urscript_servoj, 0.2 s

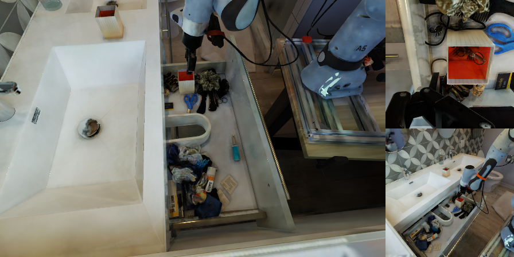R joints -41 29 27 -135 -43 166 17, 518 -63 -120, 14 1 -99, -13 99 0, 85. Camera 473 512 435, 2 -45 -89, -100 -5 0
servoj([-0.7237, 0.5142, 0.4778, -2.3572, -0.7558, 2.9038, 0.2988])
rq_move(0)

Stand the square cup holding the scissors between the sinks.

servoj([-0.6455, 0.5832, 0.4015, -2.2884, -0.8070, 2.9324, 0.3466])
